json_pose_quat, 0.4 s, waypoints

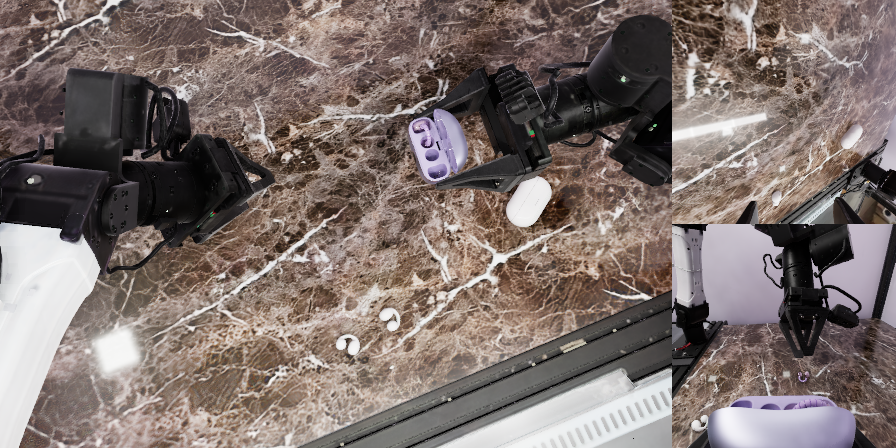R 271 -61 182, 8 100 -3, 100 -8 -1, 64. L 316 122 124, -2 -63 -78, 16 -77 62, 44. Camera 135 98 757, 18 -7 -98, -37 -93 0
{"right": {"position": [0.271, -0.061, 0.182], "rotation": [0.476, -0.531, -0.483, -0.508], "gripper": 0.064}, "left": {"position": [0.316, 0.122, 0.124], "rotation": [0.331, 0.940, 0.072, -0.036], "gripper": 0.044}}

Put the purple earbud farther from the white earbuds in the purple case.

{"right": {"rotation": [0.475, -0.531, -0.484, -0.507], "gripper": 0.023}, "left": {"position": [0.325, 0.160, 0.097], "rotation": [0.202, 0.922, 0.315, -0.099]}}
